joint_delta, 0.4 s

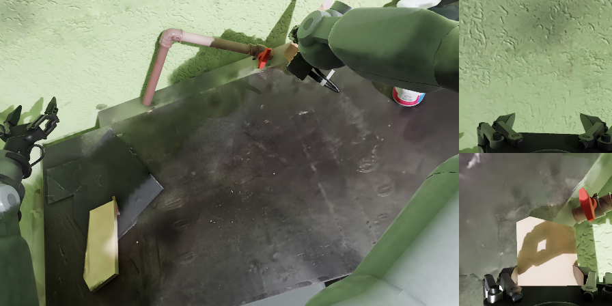R joints 19 31 -86 77 -22 -9 -28, 651 -429 110, 60 -11 -79, 69 58 44, 73. L joints 54 -79 -31 -98 -5 30 9, 653 224 254, 96 -13 -25, -14 -99 0, 89. Camera 71 -239 854, 44 9 -89, -25 -94 -22

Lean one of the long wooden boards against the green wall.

R529534448464363558516460
